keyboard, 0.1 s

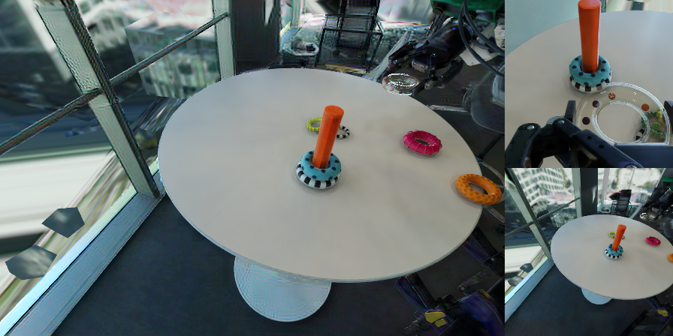R 343 277 550, -76 51 -39, -44 2 90, 83. Camera 465, 0 71 70, 100 0 0

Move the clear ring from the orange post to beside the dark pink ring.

> d7 f3 w4 e1 x40
